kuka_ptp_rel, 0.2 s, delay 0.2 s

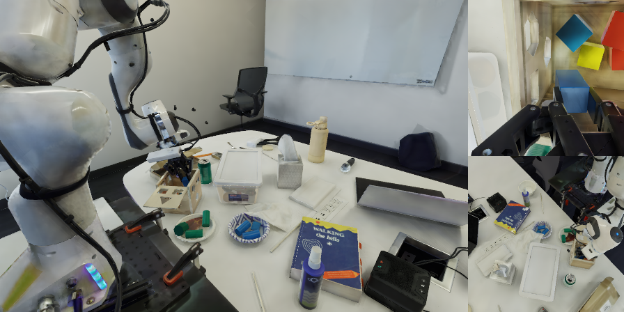R joints 47 39 -11 -126 -33 163 32, 439 297 111, 18 -19 -96, -57 78 -26, 29. Camera -3 -463 626, 63 64 -44, 71 -71 -3

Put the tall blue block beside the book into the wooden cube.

PTP_REL {A1 0.02, A2 -0.02, A3 0.00, A4 0.04, A5 0.08, A6 -0.07, A7 -0.06}
GRIP(0.1)
